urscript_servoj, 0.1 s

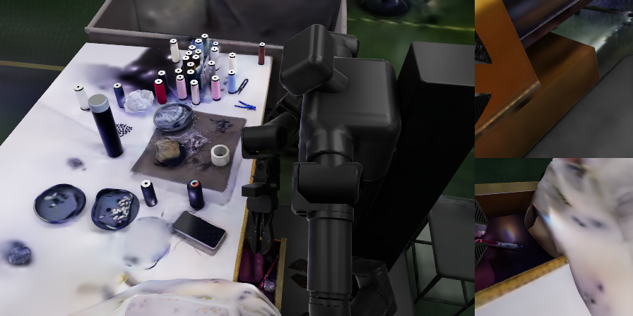R joints -10 -18 59 -129 -43 72 -5, 134 184 230, -7 71 -70, 92 -22 -32, 18. L joints 8 67 -111 -118 -84 68 3, 17 185 117, 63 -40 -67, -36 61 -71, 30. Camera 114 755 1325, 10 -64 -76, -99 -16 0
servoj([-0.1748, -0.3116, 1.0287, -2.2565, -0.7529, 1.2572, -0.0915]) # right
rq_move(213) # right
servoj([0.1360, 1.1673, -1.9360, -2.0638, -1.4612, 1.1930, 0.0530]) # left
rq_move(185) # left

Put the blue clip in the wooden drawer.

servoj([-0.0502, -0.3671, 0.8815, -2.3662, -0.8312, 1.2973, -0.1578]) # right
rq_move(210) # right
rq_move(184) # left
